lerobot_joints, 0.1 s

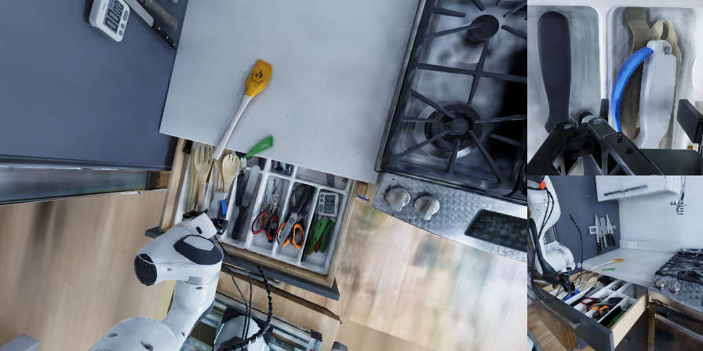R joints 15 16 8 -151 -71 174 88, 344 223 -93, 16 1 -99, -7 100 0, 66. Camera 580 -33 663, -7 18 -98, 31 -93 -19
{"j1.pos": 14.9, "j2.pos": 16.0, "j3.pos": 8.2, "j4.pos": -151.1, "j5.pos": -71.1, "j6.pos": 174.2, "j7.pos": 87.8, "grip.pos": 75}

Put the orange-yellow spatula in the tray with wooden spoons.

{"j1.pos": 3.6, "j2.pos": 2.2, "j3.pos": 25.1, "j4.pos": -158.1, "j5.pos": -36.0, "j6.pos": 169.2, "j7.pos": 55.9, "grip.pos": 56}
